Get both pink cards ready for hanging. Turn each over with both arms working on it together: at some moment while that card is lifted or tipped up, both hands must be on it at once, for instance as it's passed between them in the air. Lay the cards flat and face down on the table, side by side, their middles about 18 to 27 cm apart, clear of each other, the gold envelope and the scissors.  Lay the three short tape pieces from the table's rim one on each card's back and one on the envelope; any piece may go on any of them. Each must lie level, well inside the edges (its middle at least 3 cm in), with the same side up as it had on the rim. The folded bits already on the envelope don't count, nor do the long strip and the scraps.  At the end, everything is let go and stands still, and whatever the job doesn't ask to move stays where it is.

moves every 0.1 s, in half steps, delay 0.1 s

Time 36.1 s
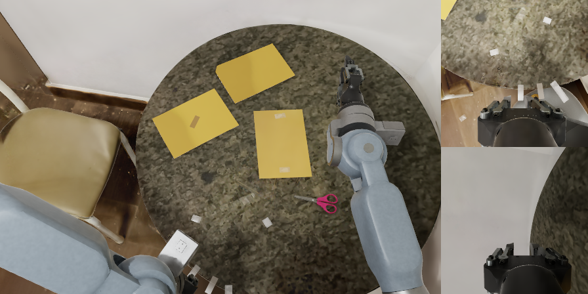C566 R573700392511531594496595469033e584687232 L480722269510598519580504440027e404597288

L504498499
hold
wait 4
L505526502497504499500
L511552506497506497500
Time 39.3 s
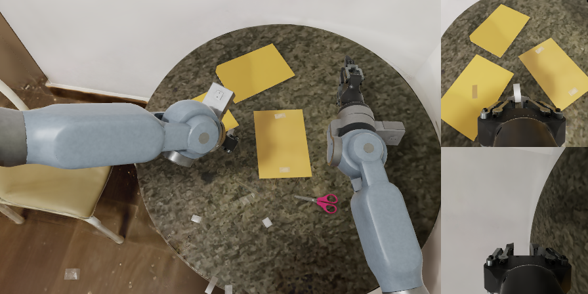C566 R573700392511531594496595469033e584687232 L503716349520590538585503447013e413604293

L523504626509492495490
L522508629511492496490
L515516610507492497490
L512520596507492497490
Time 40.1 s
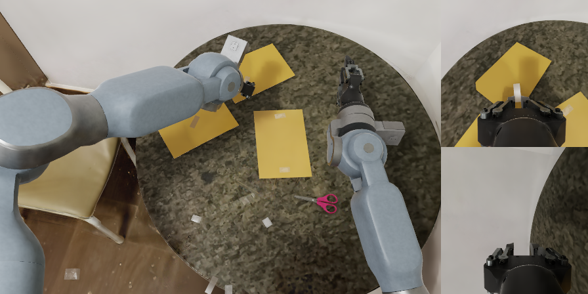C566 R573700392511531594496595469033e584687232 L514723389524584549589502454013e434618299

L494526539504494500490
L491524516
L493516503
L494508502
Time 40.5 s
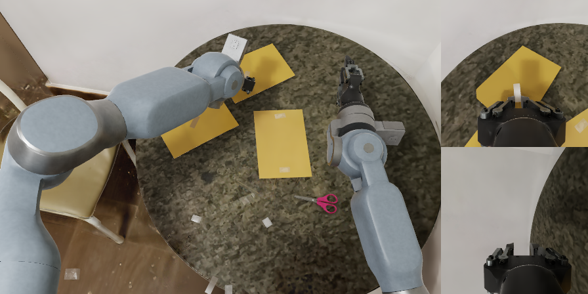C566 R573700392511531594496595469033e584687232 L515727395523582552590502456013e440623299

L496502501
L496502501
L496502501
L496502500
L497502499
hold
L498502501500500500514
L498500501500500500514
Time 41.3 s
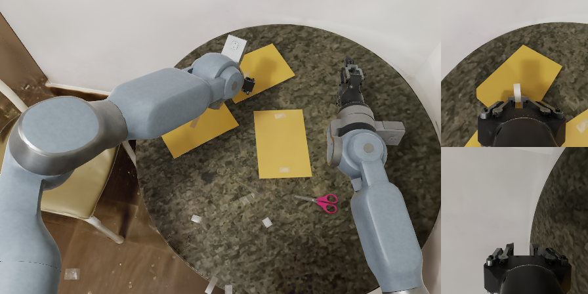C566 R573700392511531594496595469033e584687232 L514728395523582552590503456013e440623299

L499478498494500502515
L499458496491502504507
L495444459491502504500
L490442420489502504500
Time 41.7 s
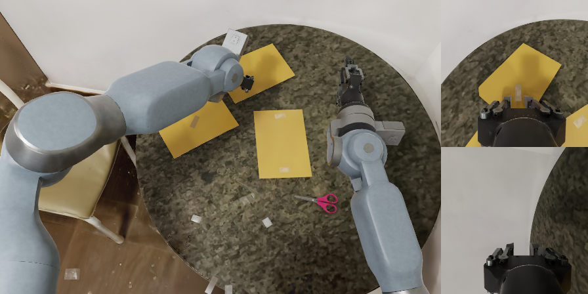C566 R573700392511531594496595469033e584687232 L513724393521585548590503456027e438619299

L490458381487504505500
L496464373487506505500
L494472367487506505500
L491472371489504504500
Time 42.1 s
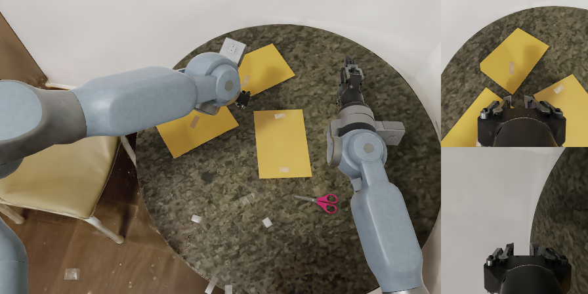C566 R573700392511531594496595469033e584687232 L508716371517590540590503456027e426610298

L491478371487504505500
L491482371487504505500
L489486373489504504500
L486492370488504507500
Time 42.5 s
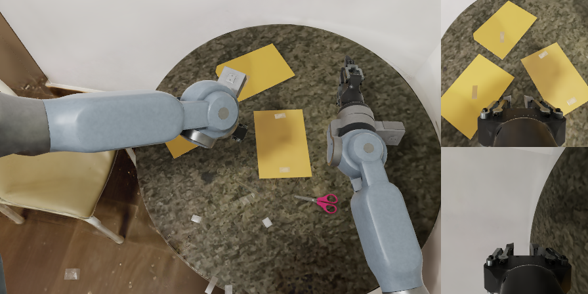C566 R573700392511531594496595469033e584687232 L505713346513594531589502455027e417604295

L484494371488504507500e468502489
L483494374489504504500e465512488
L484496371486504503500
L485496368487504505500
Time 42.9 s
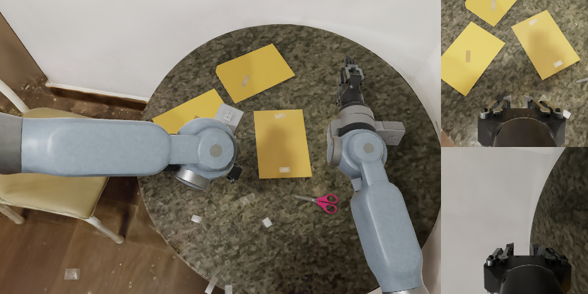C566 R573700392511531594496595469033e584687232 L500713320509597523589503454027e411604293

L485498373488504507500
L483502374487504505500e481536495
L483508389493504503500e478550493
L488514397
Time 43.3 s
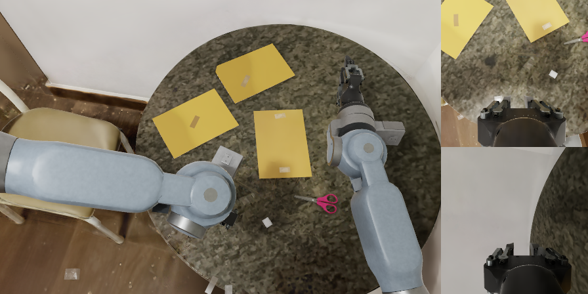C566 R573700392511531594496595469033e584687232 L496713296505599514588503452027e408606292

L489518406
L485522407
L484526403
L486524404
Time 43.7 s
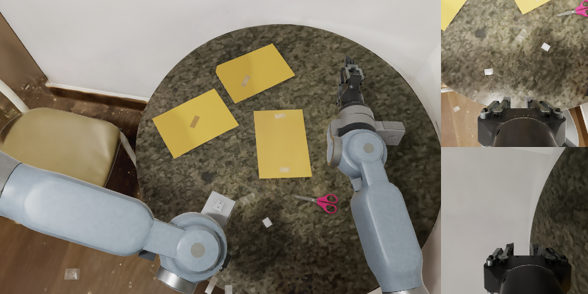C566 R573700392511531594496595469033e584687232 L493717278505599514588502452027e407613292

L488522414
L489520427
L495510459
L498502484
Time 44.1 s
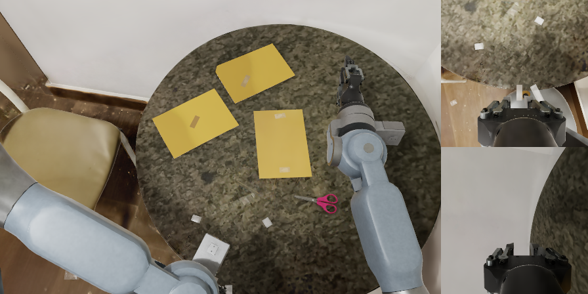C566 R573700392511531594496595469033e584687232 L491721263505599514587502451027e410618293

hold
hold
L506526504
L512554508
L506552504
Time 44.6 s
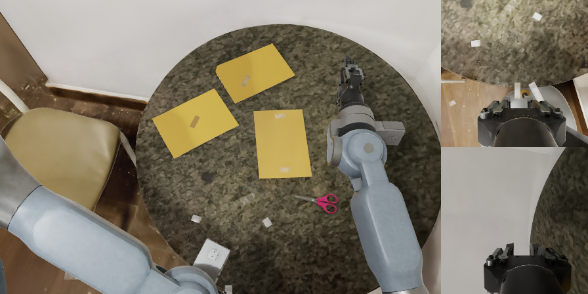C566 R573700392511531594496595469033e584687232 L492725262506599514587502451027e412620293

L501532504
L501514504500498500472e516490507
L501506502500500500472e516480509
L500500506502500499482
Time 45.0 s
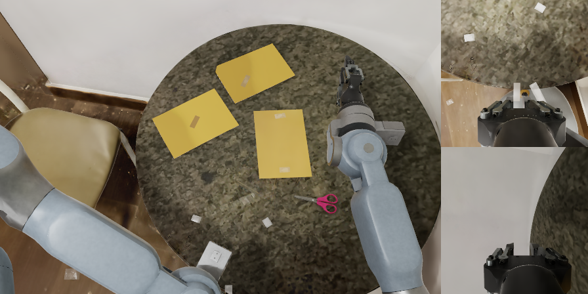C566 R573700392511531594496595469033e584687232 L492731262505599513587501451015e414623294

L500500506502500499488
L502482506502500499488
L502466506502500499488
L519450538502502499490
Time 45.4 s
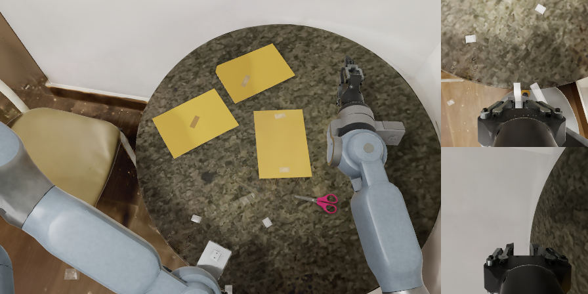C566 R573700392511531594496595469033e584687232 L492729262505599513587502451012e415620294

L535442568504504499490
L551446605507504495490
L554458612505504496490
L556472622506502498490
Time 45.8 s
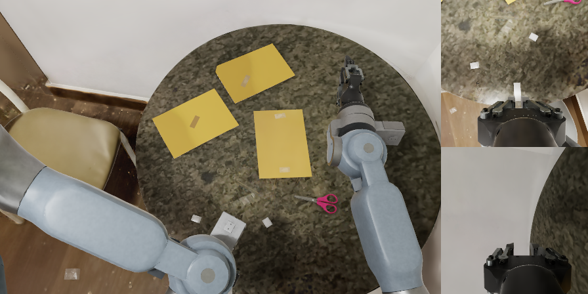C566 R573700392511531594496595469033e584687232 L499719275507599514585502448012e415613295

L560480621507504497490e515510505
L558490621507504495490e517526506
L558498615503504497490
L556498618504504499490
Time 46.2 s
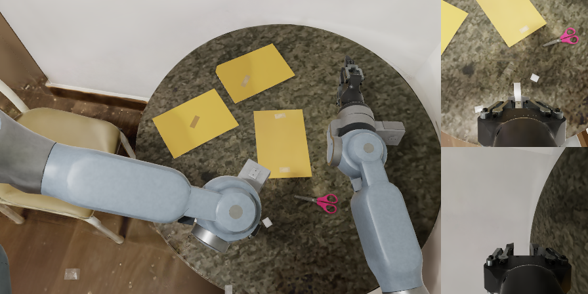C566 R573700392511531594496595469033e584687232 L510716299509598517583502444012e418613296

L557496619505502496490
L556496622505502496490e542518509
L555498620506504498490e551520510
L553508610503502497490
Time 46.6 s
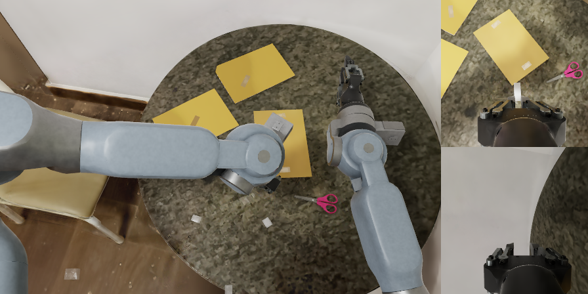C566 R573700392511531594496595469033e584687232 L522715322512597520580502441012e427614298

L547516604503502497490
L537530591504502499490
L534538577504502499490e564488505
L524540562504504499490e561478502
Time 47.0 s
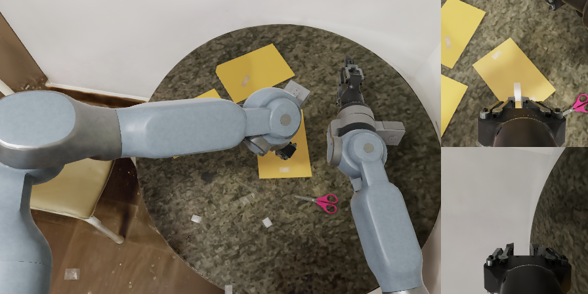C566 R573700392511531594496595469033e584687232 L532720340515597521578502438012e438617299

L515532561
L504526539
L501524514
L498516501e511494500
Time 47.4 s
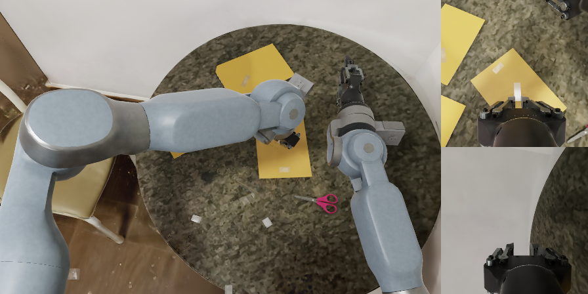C566 R573700392511531594496595469033e584687232 L535726349516596523577503437012e447616300

L501506497e508488499
hold
hold
hold
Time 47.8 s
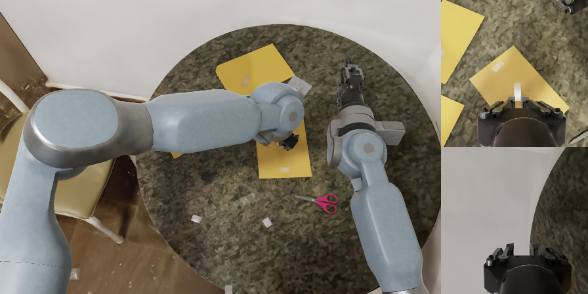C566 R573700392511531594496595469033e584687232 L535727349515596523578503437012e448615300

hold
L502498499500502500514
L502498499500502500514
L499474498500500500520
L497450497500500500512
L485426484502500499515e470438499
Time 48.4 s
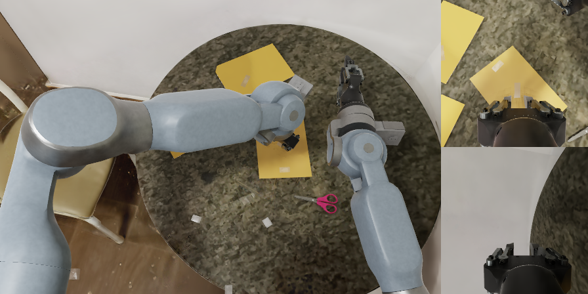C566 R573700392511531594496595469033e584687232 L535724348515596523577503437029e447613300

L475416469502500499510e455428496
L468412457500502500514
L469414452500502500510
L482448470500502500506
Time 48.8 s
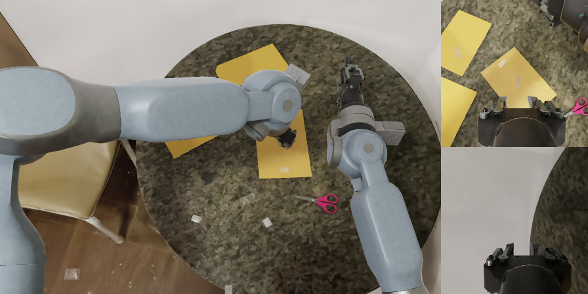C566 R573700392511531594496595469033e584687232 L529708342515596523578503438045e440601299

L498482488
L500502496
hold
hold
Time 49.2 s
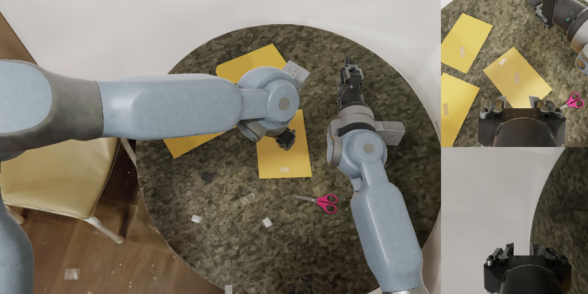C566 R573700392511531594496595469033e584687232 L528703340515596523578503437048e436597298

hold
hold
hold
hold
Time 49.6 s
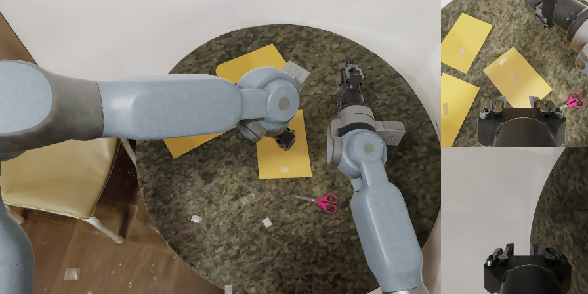C566 R573700392511531594496595469033e584687232 L528703340515596523577503437048e436597298

hold
hold
hold
hold
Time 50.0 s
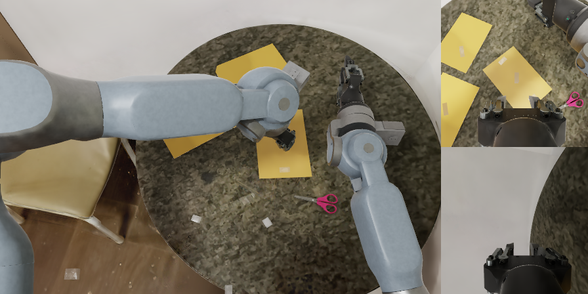C566 R573700392511531594496595469033e584687232 L528704340515596523577503437048e436597298

hold
hold
hold
hold
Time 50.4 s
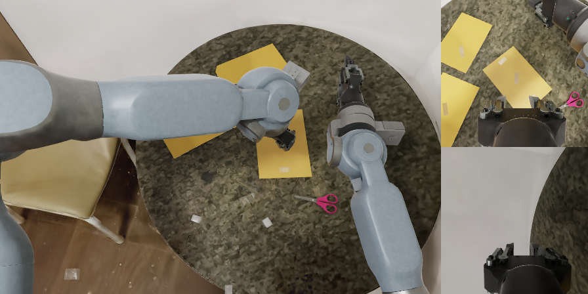C566 R573700392511531594496595469033e584687232 L528704340515596523577503437048e436597298

done
